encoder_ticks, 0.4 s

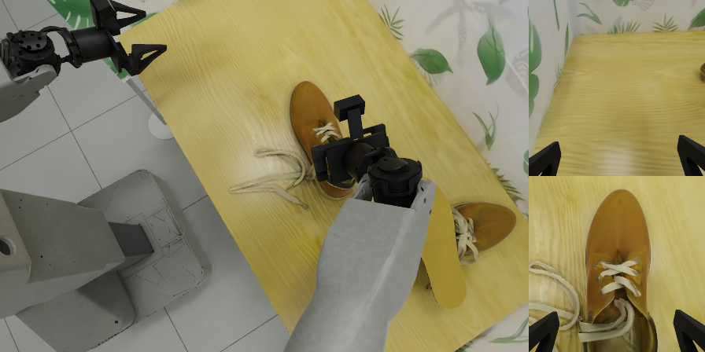R joints -51 -45 67 82 -23 -29 53, 648 -141 139, 12 55 -82, 98 -21 0, 89. L joints -31 3 3 -126 3 27 1, 446 250 145, 93 1 -37, 1 -100 0, 89. Torso joints -275. Base. Camera 436 -224 753, 9 16 -98, 86 -51 0
1463,1531,2807,2979,1789,1715,2648,89,1699,2080,2087,618,2086,2354,2059,89,-275,0,0,2048

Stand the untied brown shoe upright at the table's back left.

1480,1556,2814,2935,1798,1748,2629,89,1699,2080,2087,618,2086,2354,2059,88,-275,0,0,2048
